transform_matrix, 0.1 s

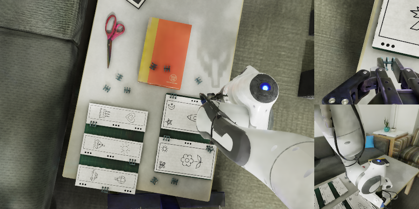R 571 -165 52, 0 0 -100, -6 100 0, 20. Camera 506 109 965, 5 -5 -100, 0 -100 5
matrix: -0.998 -0.056 -0.005 0.571 -0.056 0.998 0.001 -0.165 0.005 0.001 -1.000 0.052; gripper: 0.020

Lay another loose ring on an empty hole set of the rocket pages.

matrix: -1.000 -0.021 -0.006 0.553 -0.021 1.000 0.001 -0.161 0.006 0.001 -1.000 0.053; gripper: 0.008
